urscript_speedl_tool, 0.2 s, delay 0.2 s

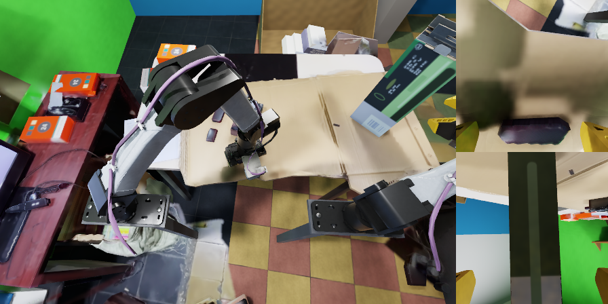R 597 538 364, -59 50 64, -74 -1 -68, 93. L 35 713 303, -1 100 0, -94 0 -35, 76. Camera 737, -3 91 42, 100 4 0

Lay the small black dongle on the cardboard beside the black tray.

speedl(in_tool([0.000, 0.000, 0.000, 0.00, 0.00, 0.00]), a=5) # right
rq_move(0) # right
speedl(in_tool([0.006, 0.014, -0.104, -0.02, 0.00, -0.01]), a=5) # left
rq_move(44) # left
